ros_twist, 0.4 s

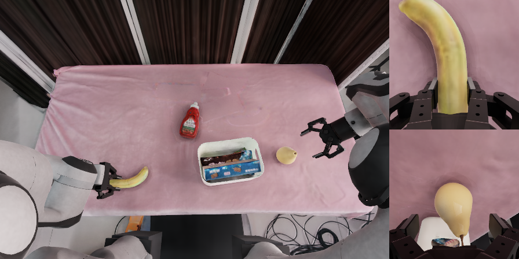R 417 -421 107, -23 60 -77, -94 -35 0, 85. L 257 326 22, 2 -37 -93, -100 -5 0, 31. Camera 140 -3 874, 39 3 -92, 4 -100 -1

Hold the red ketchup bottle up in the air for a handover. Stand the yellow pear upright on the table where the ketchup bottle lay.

right_twist: {linear: {x: -0.001, y: 0.000, z: -0.001}, angular: {x: 0.00, y: 0.00, z: 0.00}}
right_gripper: {position: 0.085}
left_twist: {linear: {x: 0.007, y: 0.038, z: 0.115}, angular: {x: 0.01, y: 0.01, z: 0.05}}
left_gripper: {position: 0.085}
